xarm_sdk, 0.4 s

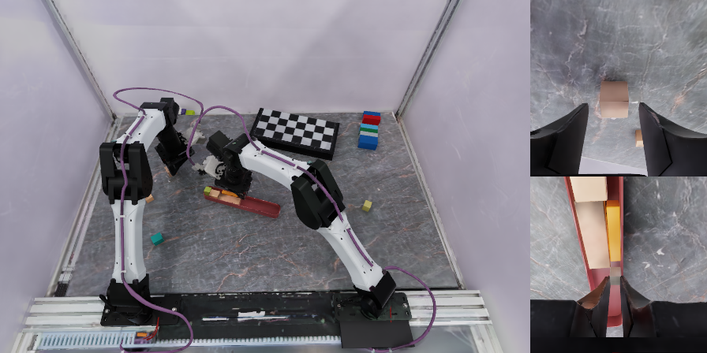R 344 47 40, 11 17 -98, 94 -35 5, 11. L 465 293 33, 5 -7 -100, -82 -57 0, 53. Camera -189 -17 906, 57 -1 -82, -2 -100 0
right.set_servo_cartesian([344.3, 47.1, 40.0, 177.3, -11.6, 70.1])
right.set_gripper_position(111)
left.set_servo_cartesian([464.9, 292.5, 33.2, -180.0, -4.6, -55.1])
left.set_gripper_position(532)

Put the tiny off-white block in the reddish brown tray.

right.set_servo_cartesian([344.0, 53.9, 42.2, 177.0, -12.8, 70.2])
right.set_gripper_position(45)
left.set_servo_cartesian([465.0, 292.5, 33.2, -180.1, -4.6, -55.1])
left.set_gripper_position(525)
